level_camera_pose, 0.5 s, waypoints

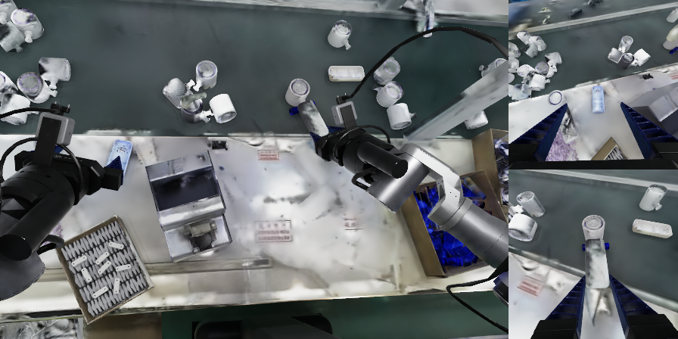R 288 795 354, -29 70 65, 91 0 41, 45. L -210 671 224, 11 72 69, 99 0 -16, 103. Camera 824, 14 95 29, 99 -15 0
R572699338471570565591500541045 L447668306511572569599500484103

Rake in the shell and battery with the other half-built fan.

R575699334469569565590499544000
